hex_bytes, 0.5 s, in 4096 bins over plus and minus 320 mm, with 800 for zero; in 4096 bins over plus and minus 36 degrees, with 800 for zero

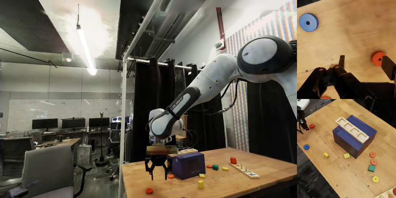R 39 314 652, -2 100 1, -100 -2 1, 60. Camera 395, 1 -14 99, 100 4 0

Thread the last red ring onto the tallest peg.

7D087389C7F380A80A47E
